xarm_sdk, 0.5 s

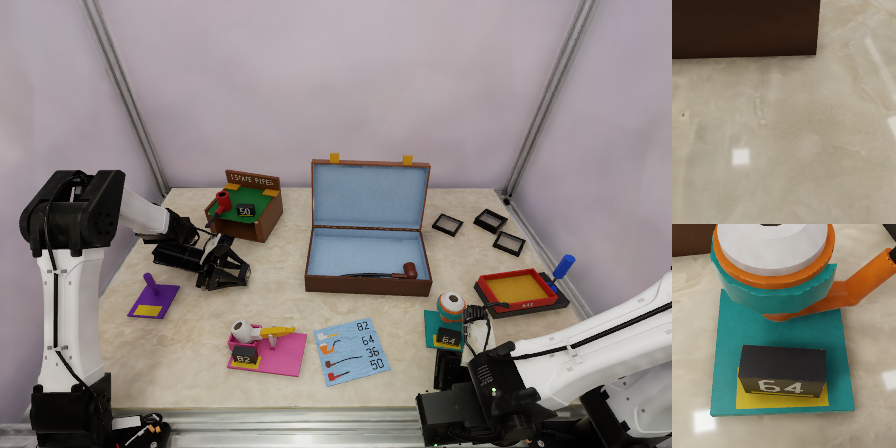R 125 -205 70, 79 -11 -61, -14 -99 0, 59. L 360 246 24, -5 -92 -38, -100 6 -2, 43. Camera -172 28 638, 76 -1 -65, -1 -100 1
right.set_servo_cartesian([124.8, -205.1, 70.0, 179.6, -52.5, -7.6])
right.set_gripper_position(551)
left.set_servo_cartesian([360.4, 246.3, 23.9, -177.5, -67.6, -95.9])
left.set_gripper_position(404)

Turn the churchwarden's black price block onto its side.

right.set_servo_cartesian([124.7, -205.1, 69.8, 179.7, -52.5, -7.8])
right.set_gripper_position(560)
left.set_servo_cartesian([358.9, 247.0, 17.3, -180.2, -67.3, -93.5])
left.set_gripper_position(0)
